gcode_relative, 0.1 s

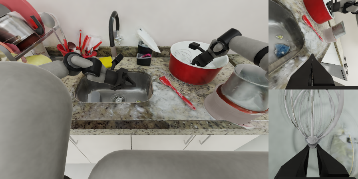R 661 -279 64, 35 30 -89, 64 -77 -1, 20. L 449 66 118, 20 -82 -53, -41 -56 72, 0. Base. Camera 63 60 476, 71 0 -71, 1 -100 0

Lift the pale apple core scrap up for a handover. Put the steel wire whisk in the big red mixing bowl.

T1 G91 G1 X0.8 Y-0.3 Z-0.6 A-0.2 B-0.1 C0.1 S15.1
